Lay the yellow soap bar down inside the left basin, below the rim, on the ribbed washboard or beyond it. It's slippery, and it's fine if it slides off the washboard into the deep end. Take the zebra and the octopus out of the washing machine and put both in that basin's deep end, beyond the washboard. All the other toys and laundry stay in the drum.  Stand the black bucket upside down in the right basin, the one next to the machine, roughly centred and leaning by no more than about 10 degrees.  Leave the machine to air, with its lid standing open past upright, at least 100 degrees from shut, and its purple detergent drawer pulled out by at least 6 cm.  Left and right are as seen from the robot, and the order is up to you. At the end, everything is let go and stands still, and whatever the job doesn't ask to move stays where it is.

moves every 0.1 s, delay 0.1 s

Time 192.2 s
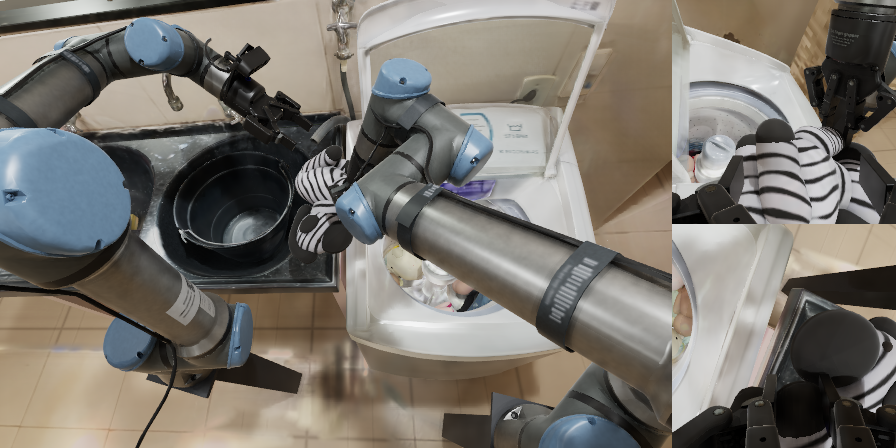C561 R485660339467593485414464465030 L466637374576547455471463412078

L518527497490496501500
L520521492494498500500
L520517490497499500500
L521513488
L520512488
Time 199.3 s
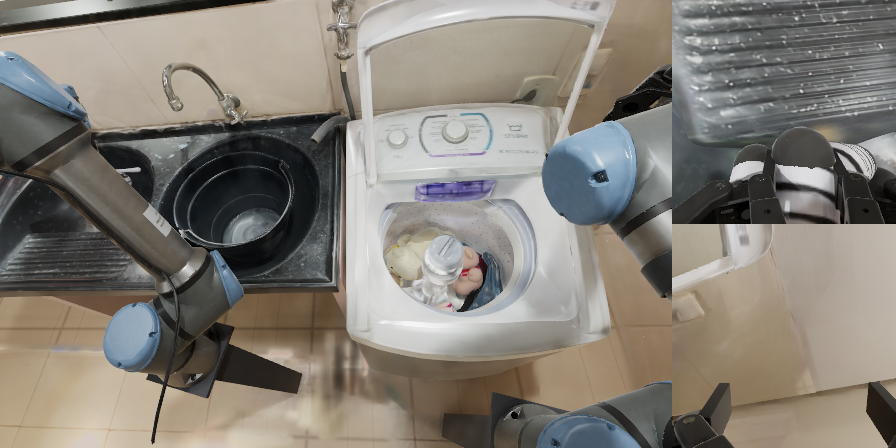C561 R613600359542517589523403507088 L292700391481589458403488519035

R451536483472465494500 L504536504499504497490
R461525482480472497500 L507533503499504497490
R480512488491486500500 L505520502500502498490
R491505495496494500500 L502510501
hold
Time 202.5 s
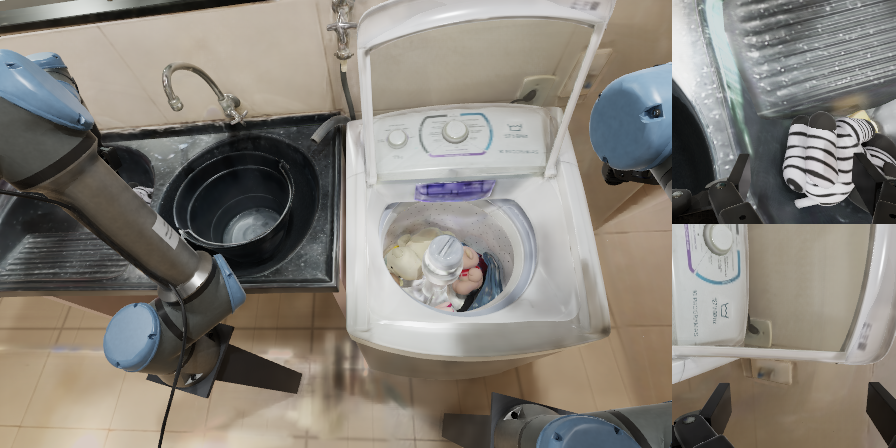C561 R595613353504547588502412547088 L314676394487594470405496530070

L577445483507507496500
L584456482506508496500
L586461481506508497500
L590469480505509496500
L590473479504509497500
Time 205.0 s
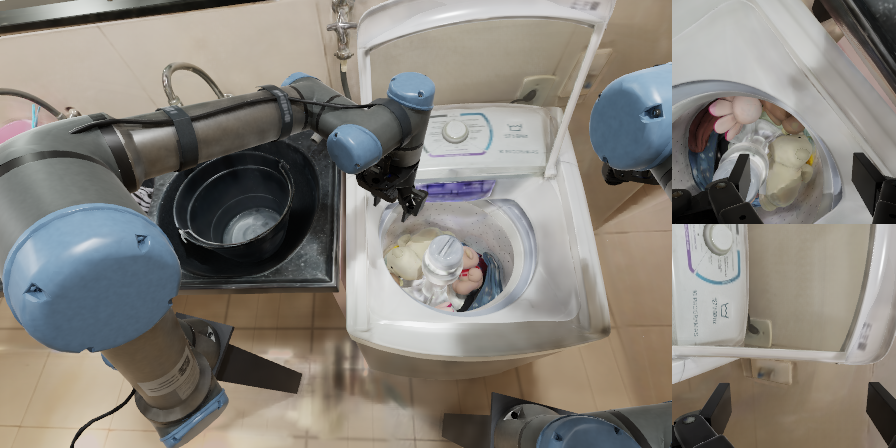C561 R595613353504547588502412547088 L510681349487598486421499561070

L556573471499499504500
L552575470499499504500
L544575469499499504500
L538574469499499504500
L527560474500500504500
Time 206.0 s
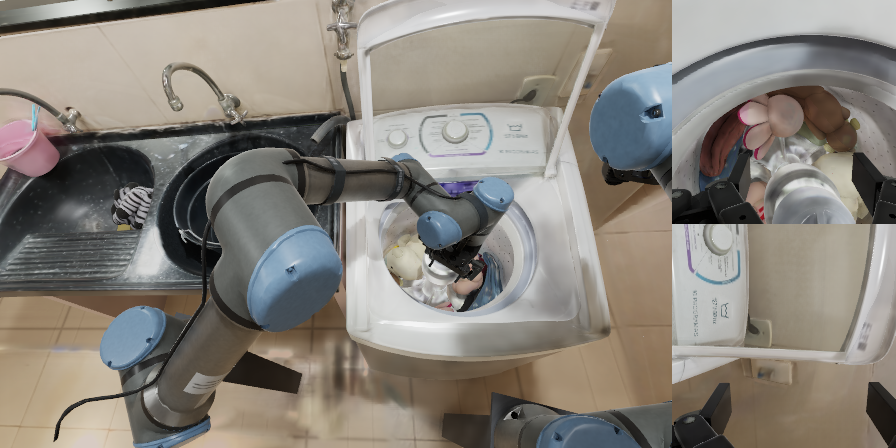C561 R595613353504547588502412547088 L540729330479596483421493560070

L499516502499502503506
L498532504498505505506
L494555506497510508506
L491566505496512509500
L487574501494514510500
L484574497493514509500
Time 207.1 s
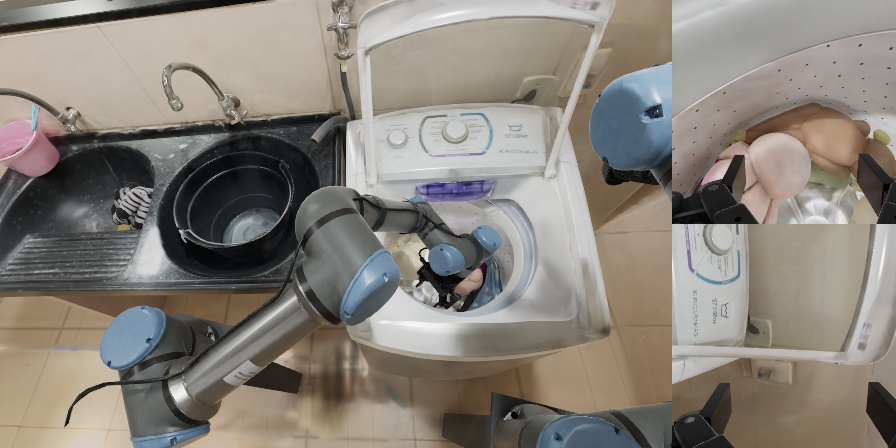C561 R595613353504547588502412547088 L532780327455586477450496586076

L515541473483522491500
L526531473484521488500
L532525475485520486500
L536525483490514485500
L536529489493510486500
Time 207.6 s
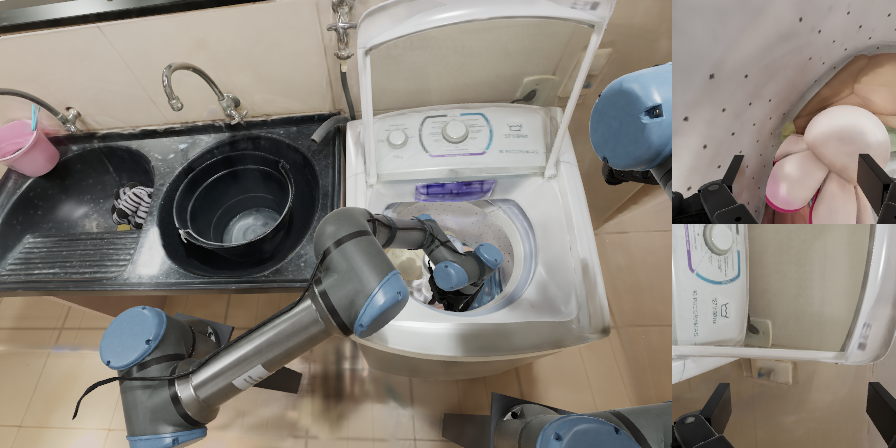C561 R595613353504547588502412547088 L542796316461587470481525595076

L525534496500500491500
L516535499503493496500
L504524500504492500500
L502510500501497500500
hold
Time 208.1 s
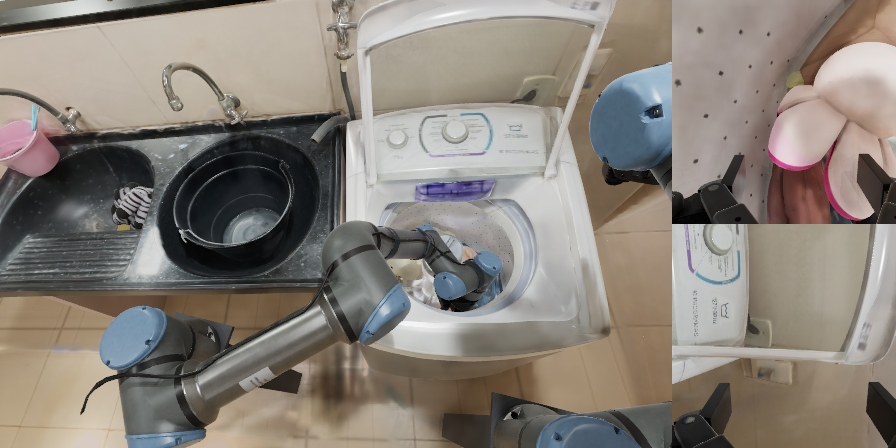C561 R595613353504547588502412547088 L551809314471591469482526595076

hold
hold
hold
L499508503503492503500
L498515504507485504500
L500517505509480506500
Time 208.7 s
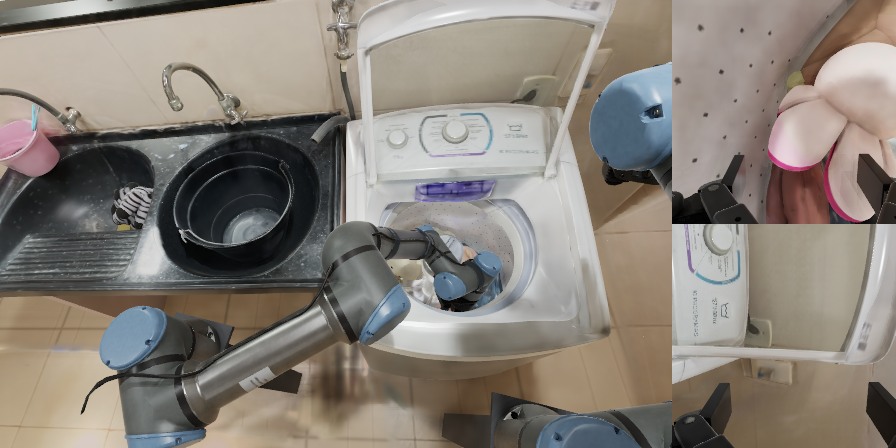C561 R595613353504547588502412547088 L551810315471591469478525594076

L501513503509480505500
L504508504509479506500
L505505505511477505500
L505503507511478505500
L504503508511479505500
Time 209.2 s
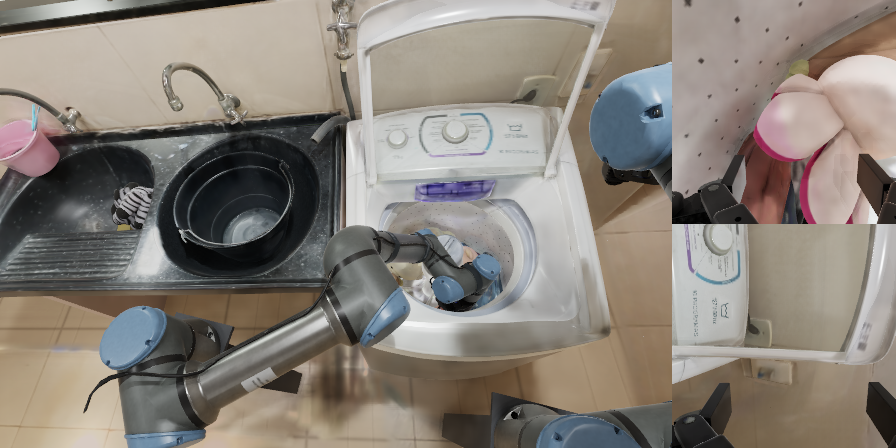C561 R595613353504547588502412547088 L552815317473593474445507584076

L502503509509484505500
L500504509509487504500
L496505508507490504500
L495506508507490503500
L493509508506490503500
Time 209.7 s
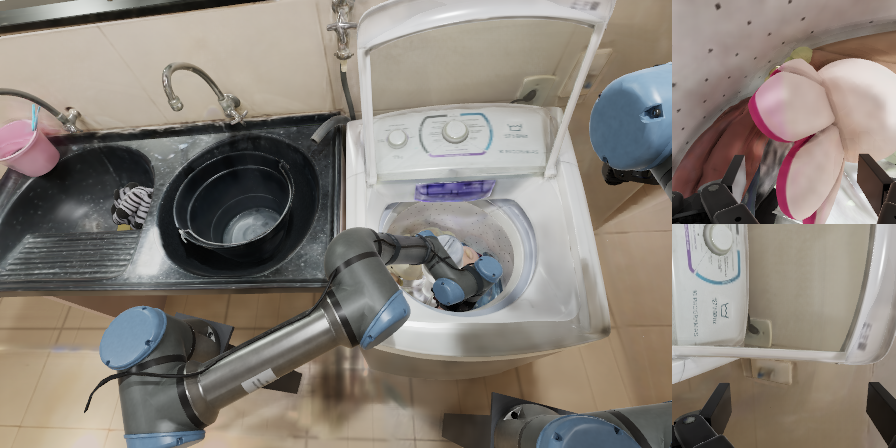C561 R595613353504547588502412547088 L552816321472594481427492568076

L492510509507490503500
L493508505504494503460
L497504502502498502460
L500501500500500500460
L500501500500500500460
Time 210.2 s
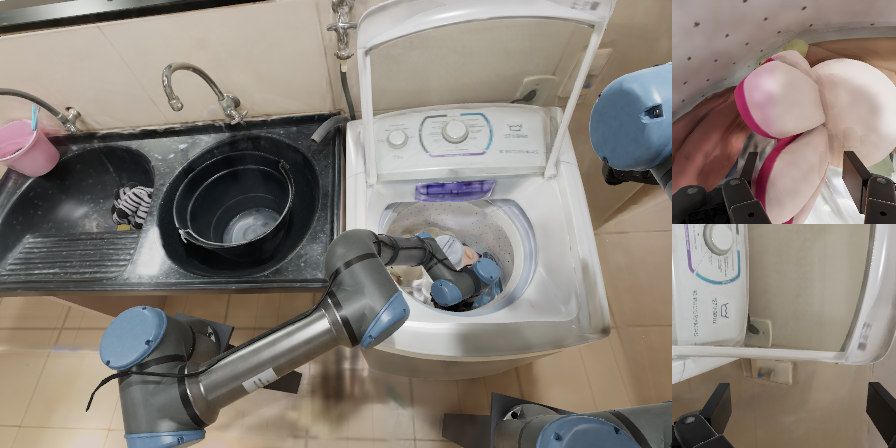C561 R595613353504547588502412547088 L550819324470594484421485560051

L499501500500500500460
L500499500500500500464
L500500500500500500474
L500500500500500500474
L501499500500500500474
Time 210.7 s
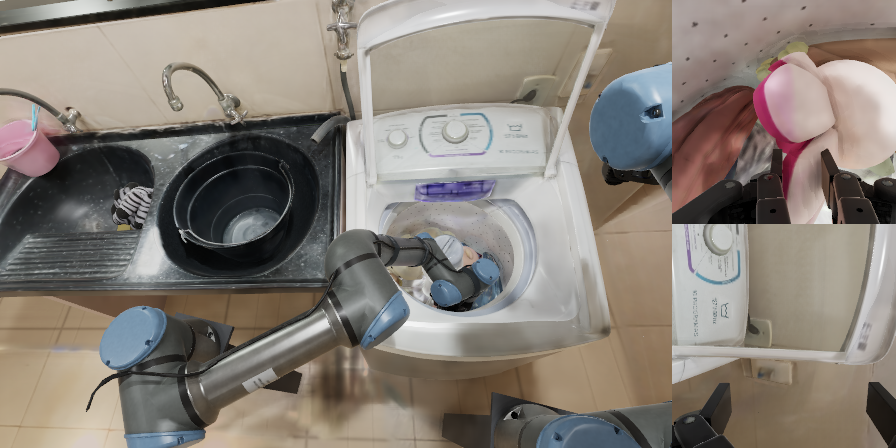C561 R595613353504547588502412547088 L550819324470594484421485560026

hold
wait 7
L503491500500504501490
L506482499499507501490
L505482499498513502490
L504488499496515501476
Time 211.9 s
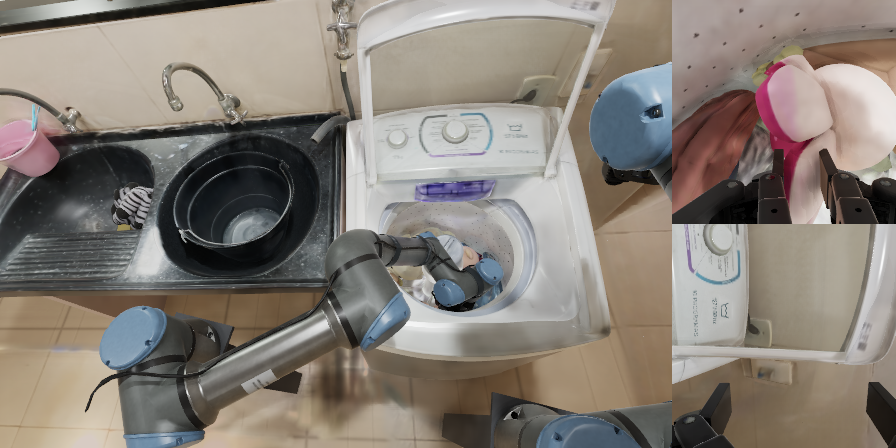C561 R595613353504547588502412547088 L550816323468594485425485564024

L501496498495519500478
L500500497494519499478
L500502497493520498478
L500502497493518498490
L499503497493517498490
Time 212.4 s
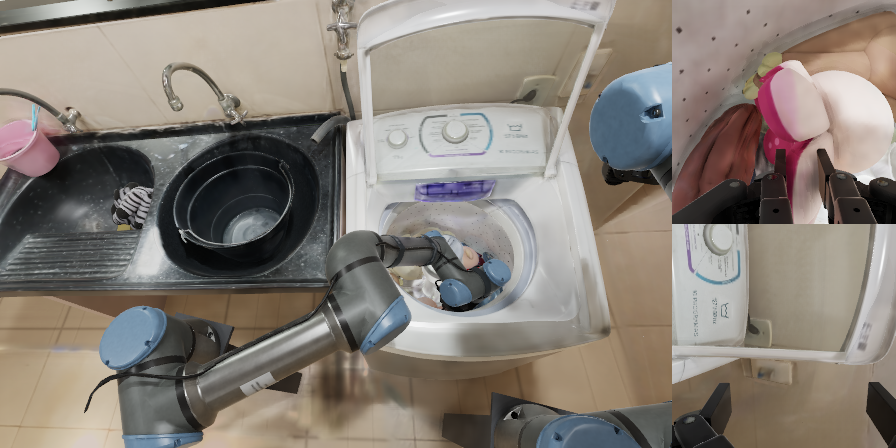C561 R595613353504547588502412547088 L551813323465593487446492584022

L499503497494516498490
L499501498494517498490
L500499499495517498490
L506490504497516497490
L514481508499514496490
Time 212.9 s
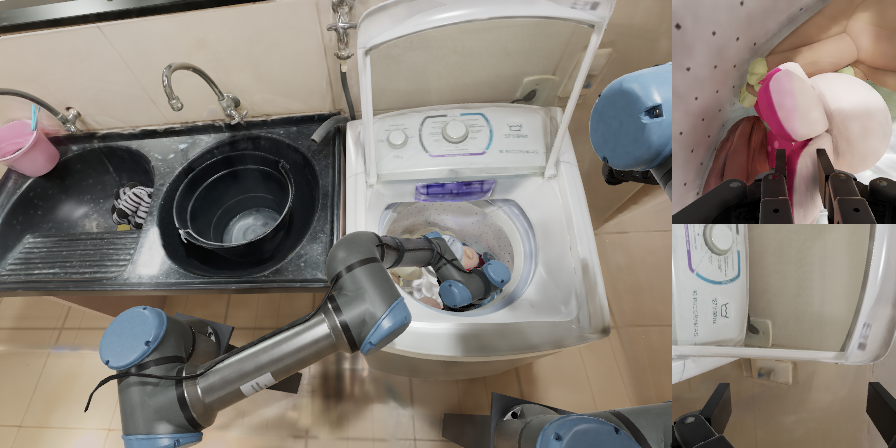C561 R595613353504547588502412547088 L551813322465593488470501595022

L519472511501509496490
L518470512503505497490
L509465510502501501490
L499463506501499504490
L483463502504492510481
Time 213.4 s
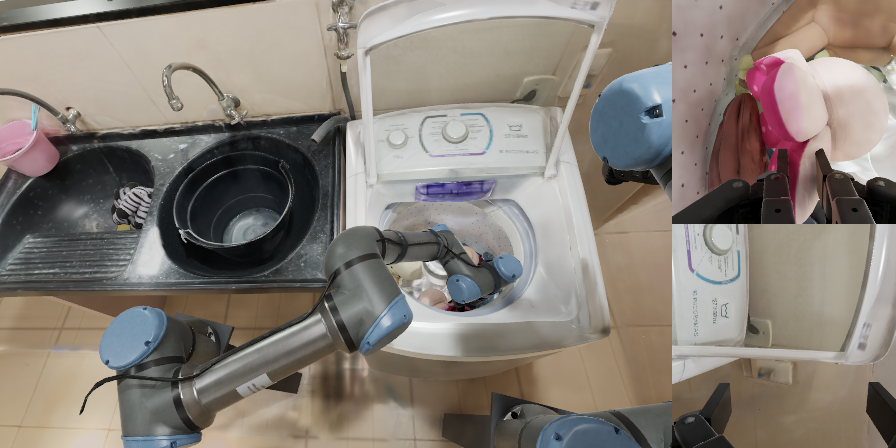C561 R595613353504547588502412547088 L557801326467594493481500598019

L472467502508487513482
L479468506511485511484
L493467510511487506485
L502477508508492502486
L501490504503497501486
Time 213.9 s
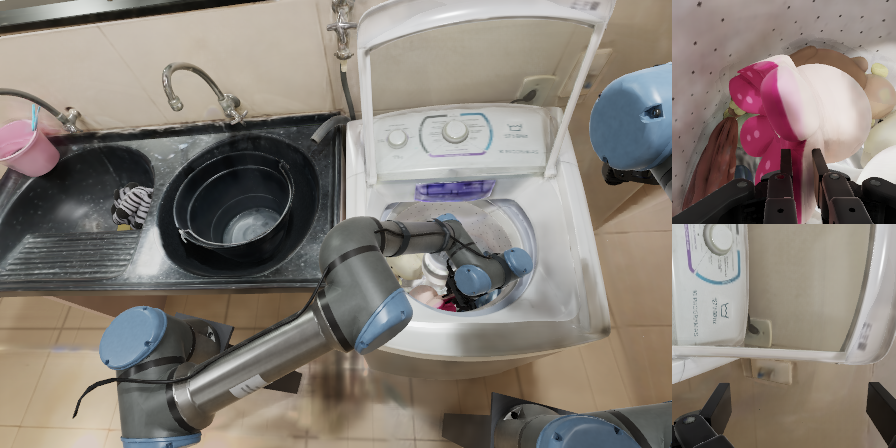C561 R595613353504547588502412547088 L550787329455589497464485592015

L500499500
hold
hold
hold
L497486500501495500490
L495471500502491499490
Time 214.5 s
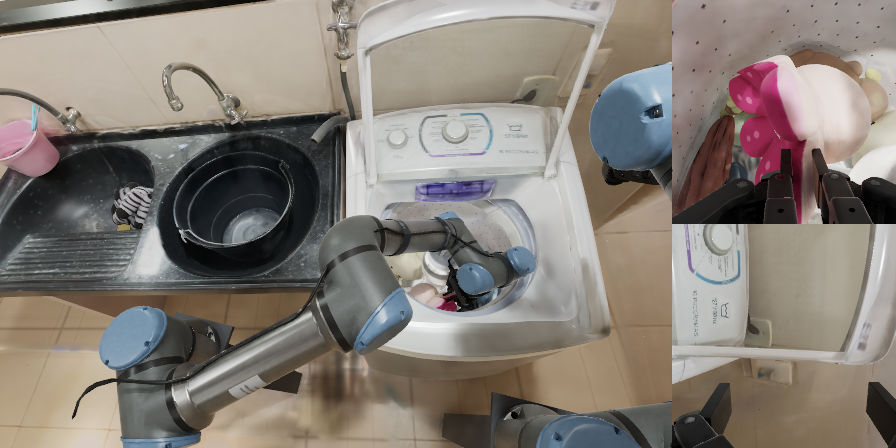C561 R595613353504547588502412547088 L550785329455589498462483591015

L494452499503487497490
L495444498504486495490
L499440501506486493490
L503441505507488492490
L508447510508491492490
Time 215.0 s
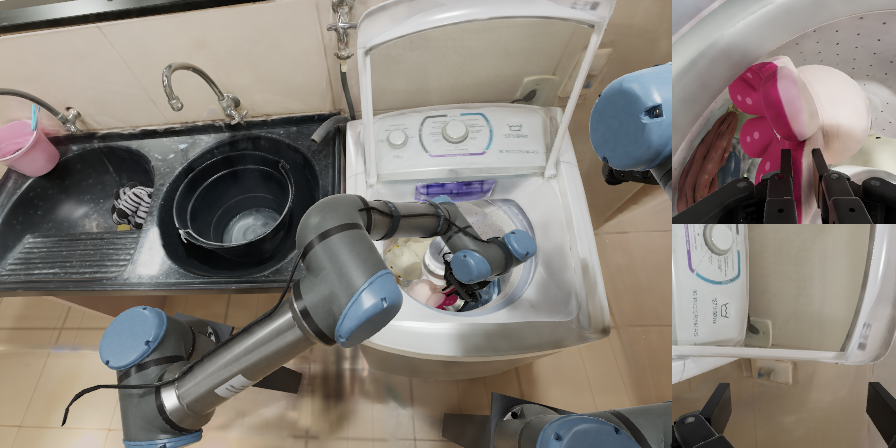C561 R595613353504547588502412547088 L548764329461592495444481581015

L508452511507492493490
L507454510507493495490
L504453507506493496490
L504453505505494497490
L505454504504495496490
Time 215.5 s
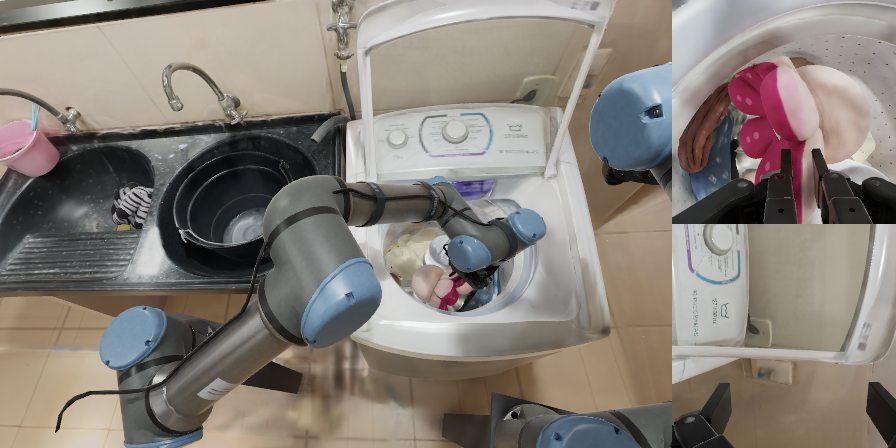C561 R595613353504547588502412547088 L551742333469595501433478571015

L505451505503496496490
L504447507503497495490
L499438512503497495490
L495432515503497495490
L484425517502497496490
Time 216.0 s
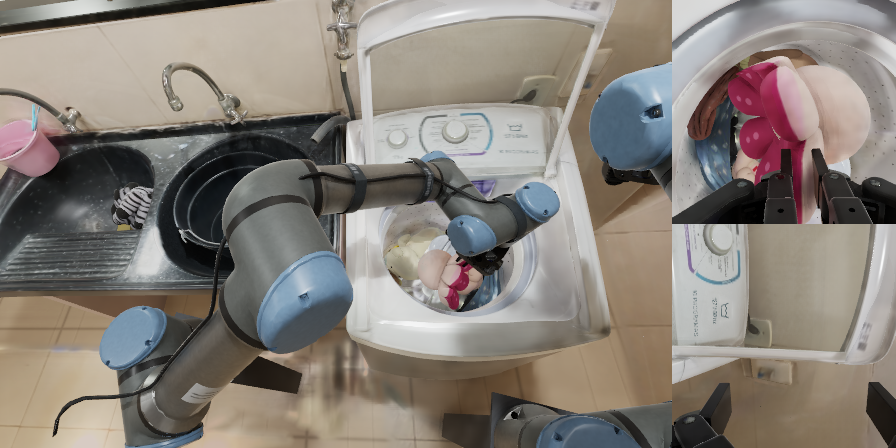C561 R595613353504547588502412547088 L552718336476597504428480566015

L476422517501497496490
L464423514501497497490
L459425512500497498490
L451430508
L446433507500497499490
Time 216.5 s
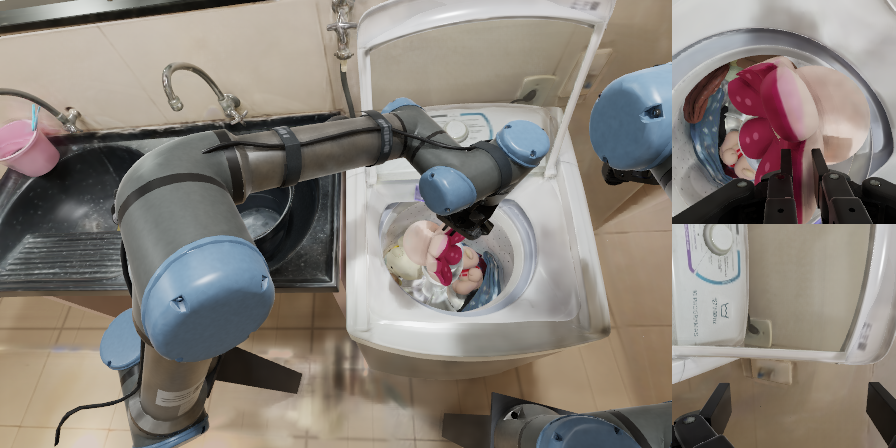C561 R595613353504547588502412547088 L538684342480598504424482562015

L442439502500497500490
L439443501500496500490
L449456498499497501490
L458467497500497501490
L479484498
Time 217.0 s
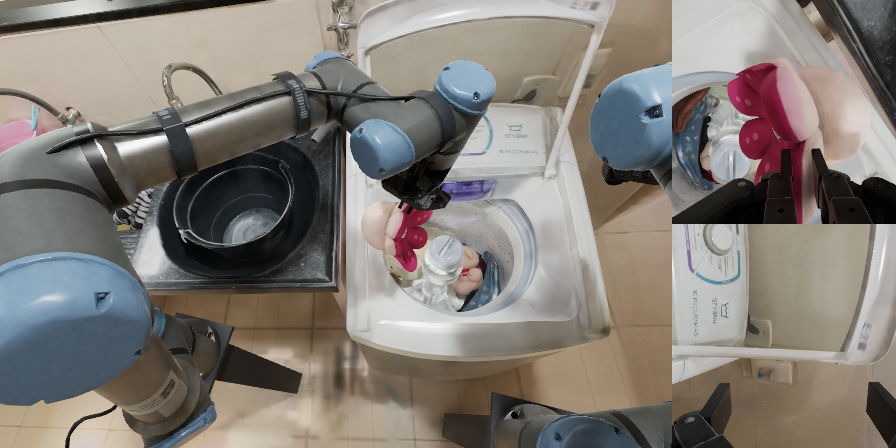C561 R595613353504547588502412547088 L513659343480598502421482558015

L490493499
hold
hold
L488492509
L476484518500499499490
L454472530501499499490
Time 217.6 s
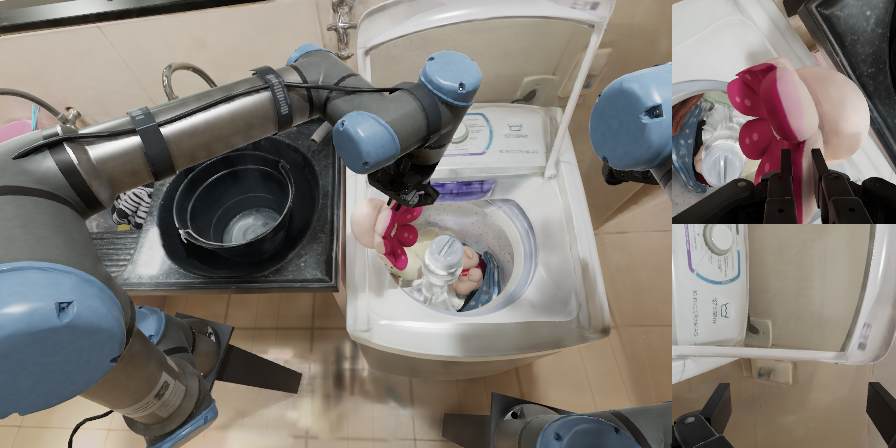C561 R595613353504547588502412547088 L507655344479598502420482558015

L442466534502499499490
L429462534503498500490
L425464530502498500490
L420467524502498501490
L419469519502498501490
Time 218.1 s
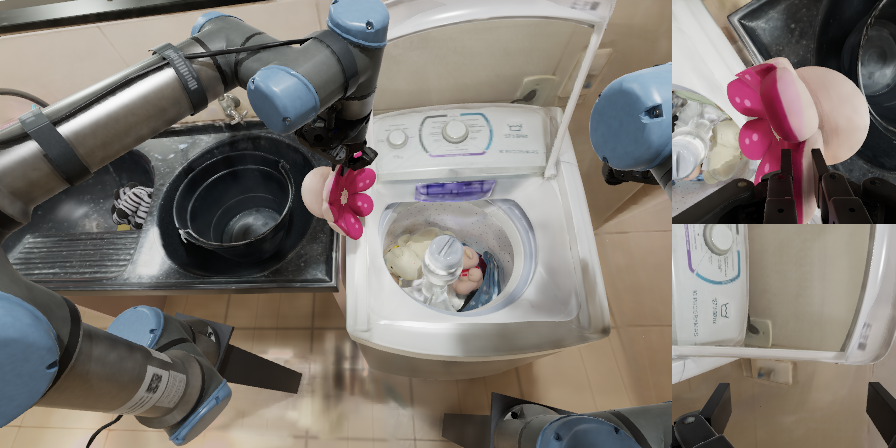C561 R595613353504547588502412547088 L479640358480598504419481555015

L416472512502497502490
L415475507501497502490
L413479502501497503490
L413482499501497503490
L412486498501497503490
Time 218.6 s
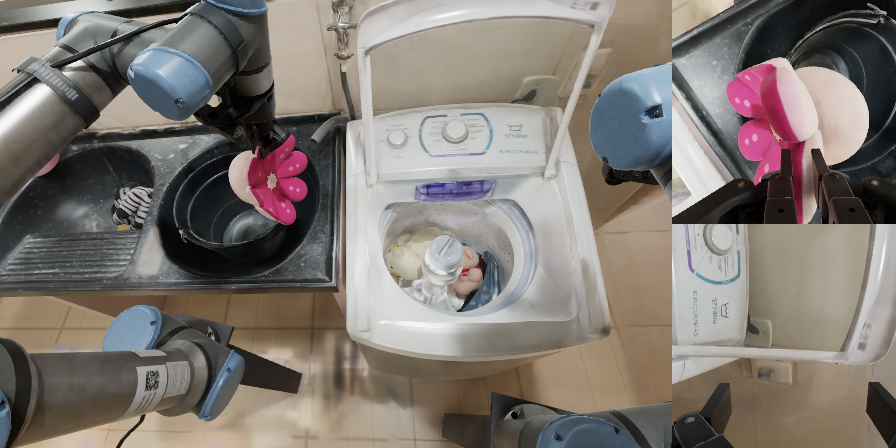C561 R595613353504547588502412547088 L440628362476597506417477551015

L411489498501496503490
L411493502501496503490
L411495505501496503490
L412498513501496502490
L413500518501496502490
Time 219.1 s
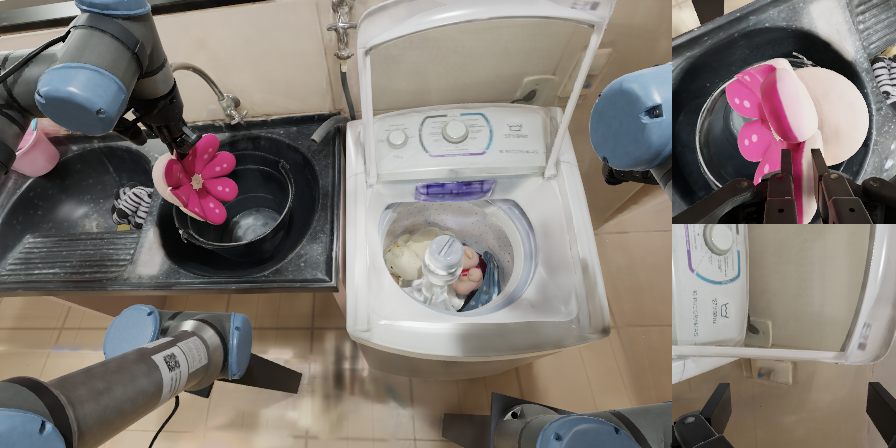C561 R595613353504547588502412547088 L400624363472596505415472546015

L414501525501496502490
L415501527502497502490
L415503529502497501490
L415504528502497501490
L415508524501496501490
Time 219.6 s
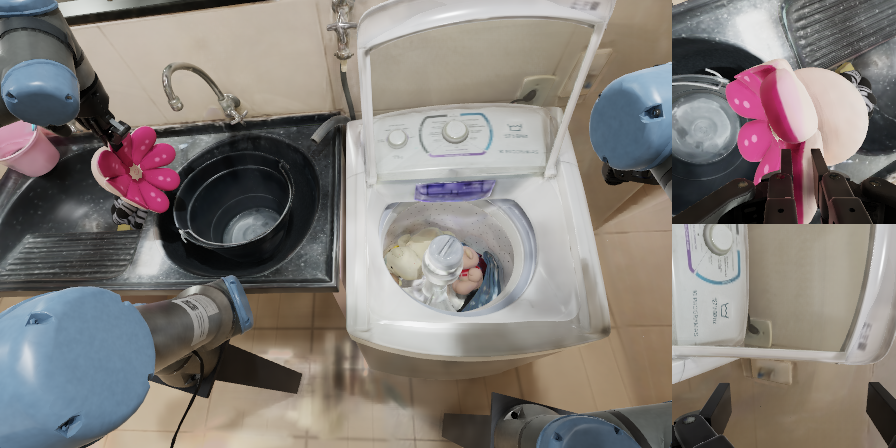C561 R595613353504547588502412547088 L361625374469595506414469540014

L414508521500496502490
L413512515499494502490
L412514512498493502490
L413520504497491503490
L413523501496490504490
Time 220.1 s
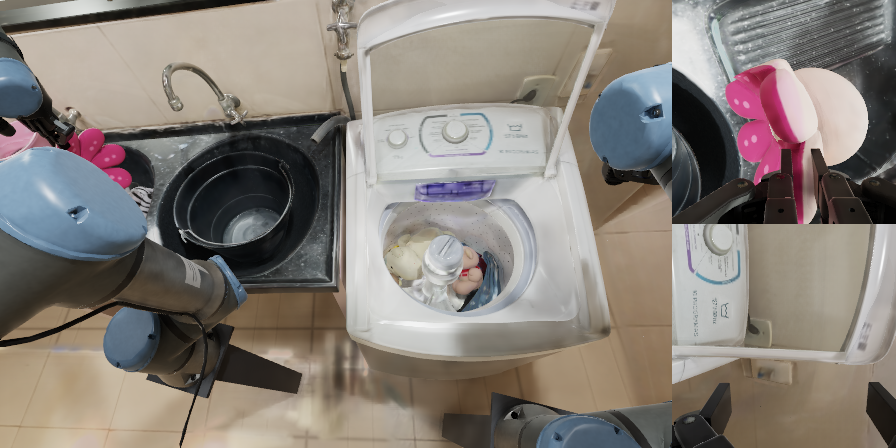C561 R595613353504547588502412547088 L321631381466594502411467533014

L415528497495487506490
L415530496494485507490
L419536500495482510490
L420540505496481512490
L433547520501483513490
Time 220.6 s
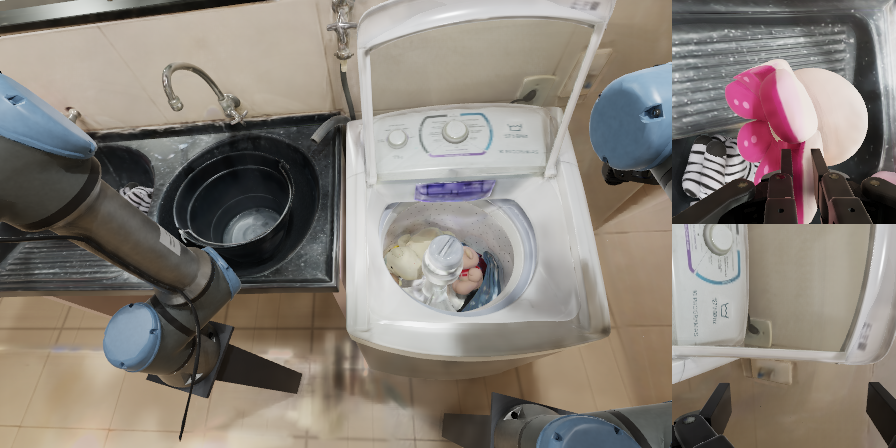C561 R595613353504547588502412547088 L283645381457589486410459515014

L443550530504485513490
L462548538506492509490
L473543537506497506490
L480542536505504501490
L480545536505507499490
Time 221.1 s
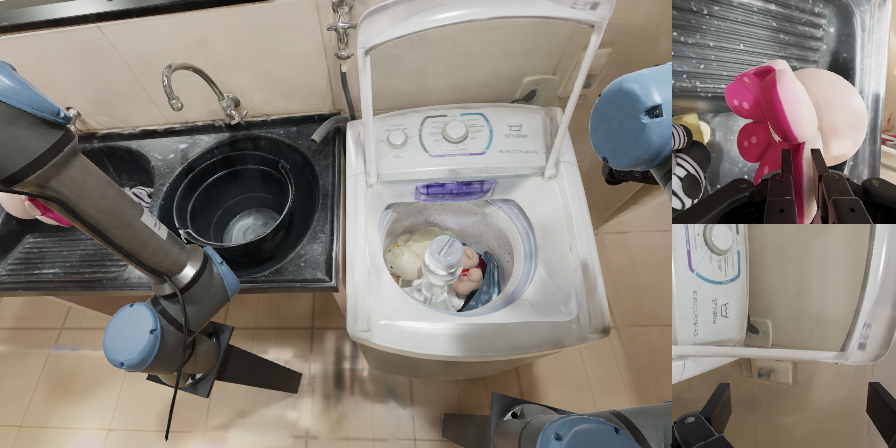C561 R595613353504547588502412547088 L262666394447583484416446498014

L479548531503512496490
L479550525502514496490
L481547516500514495490
L483543512499513495490
L486536507498511496490
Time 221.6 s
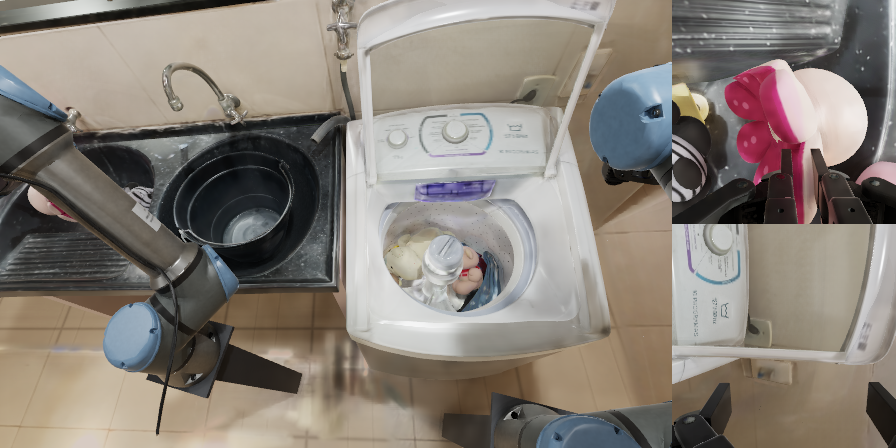C561 R595613353504547588502412547088 L254687406450587496414451512014

L488532505499511496490
L491527503499509497490
L493524502500508497490
L495523502499506498490
L496522501499506497490
